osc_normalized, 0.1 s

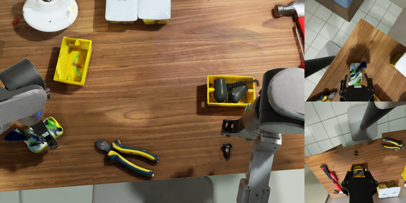R 261 -172 143, 1 0 -100, 17 99 0, 34. L 275 262 43, -11 13 -98, 76 64 0, 70. Camera 153 -4 850, 24 1 -97, 2 -100 -1

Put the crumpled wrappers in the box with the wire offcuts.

[0.000, 0.000, 0.000, 0.000, 0.000, 0.000, 0.01, 0.004, 0.001, 0.005, 0.000, 0.000, 0.000, 0.20]
